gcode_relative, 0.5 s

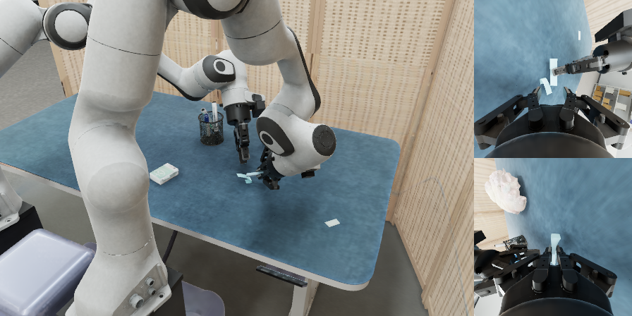R 449 -351 46, 38 60 -70, -60 -42 -68, 10. L 466 -285 73, -54 -43 -72, -58 -44 69, 50. Camera -378 -704 691, 74 39 -55, 46 -89 0

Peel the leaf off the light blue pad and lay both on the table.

T1 G91 G1 X0.1 Y0.8 Z0.5 A0.0 B0.0 C0.0 S0.0
T2 G91 G1 X0.8 Y0.5 Z0.7 A0.0 B0.0 C0.0 S49.7
